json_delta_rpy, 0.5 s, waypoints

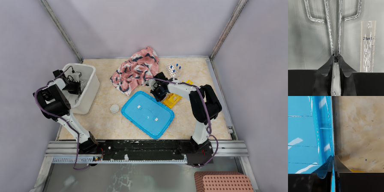R 322 -95 26, 18 35 -92, 77 -63 -9, 2. L 398 493 24, 47 -9 -88, -20 -98 -1, 7. Camera -107 -23 859, 48 3 -87, 0 -100 -3

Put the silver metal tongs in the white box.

{"right": {"position": {"x": 7.8, "y": 6.5, "z": -4.0}, "rotation": {"roll": 2.5, "pitch": -1.1, "yaw": -0.5}, "grip": 0.00}, "left": {"position": {"x": 2.5, "y": -2.0, "z": -0.6}, "rotation": {"roll": 0.1, "pitch": 0.0, "yaw": 0.0}, "grip": 0.31}}
